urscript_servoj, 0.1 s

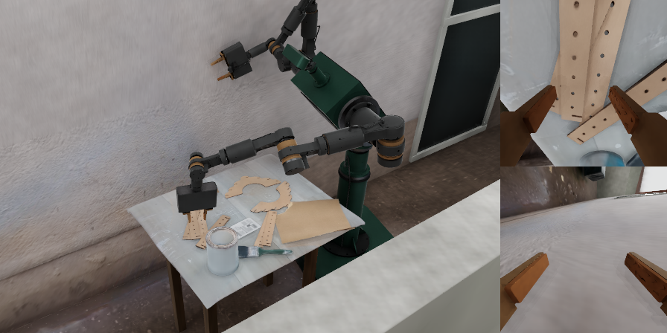R joints 125 97 77 148 158 44 110, 377 -397 367, 94 0 -35, 35 0 94, 72. L joints 148 -96 -125 -14 34 -67 -101, 637 177 49, 4 -8 -100, -100 4 -4, 50. Camera 914 1539 1224, -28 -78 -56, -94 34 0
servoj([2.1784, 1.6967, 1.3367, 2.5785, 2.7624, 0.7728, 1.9118]) # right
rq_move(0) # right
servoj([2.5838, -1.6754, -2.1902, -0.2466, 0.5985, -1.1734, -1.7586]) # left
rq_move(77) # left

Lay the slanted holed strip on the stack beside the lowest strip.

servoj([2.6528, -1.7198, -2.1948, -0.0739, 0.5893, -1.2393, -1.7936]) # left
rq_move(78) # left
